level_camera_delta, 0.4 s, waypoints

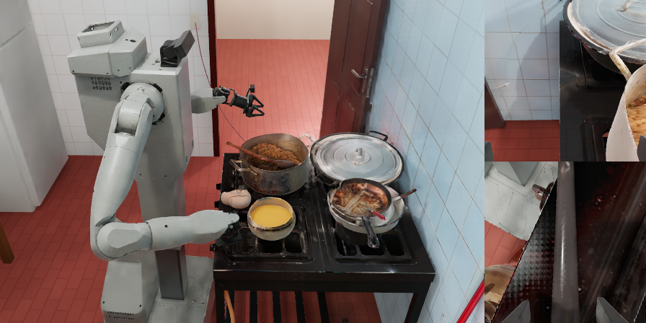R -71 1295 1312, -14 90 42, 92 -4 39, 41. L 98 1059 2007, 93 37 -2, -2 0 -100, 89. Camera 1320, 0 56 83, 100 0 0

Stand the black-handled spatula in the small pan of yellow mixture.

R500509507501500499501
